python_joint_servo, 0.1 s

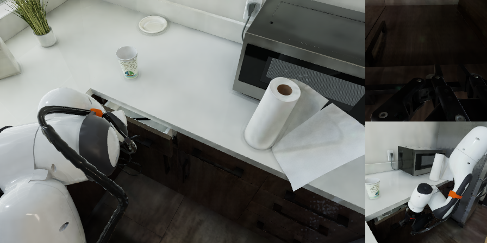R joints 41 39 -4 -115 -45 169 78, 500 411 -128, 34 5 -94, -7 100 3, 27. Camera 149 -121 799, 50 31 -81, 53 -85 0
arm.servo_j([0.714, 0.682, -0.061, -2.006, -0.782, 2.948, 1.353])
arm.gripper.move(0.027)

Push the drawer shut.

arm.servo_j([0.707, 0.727, -0.078, -1.911, -0.785, 2.907, 1.324])
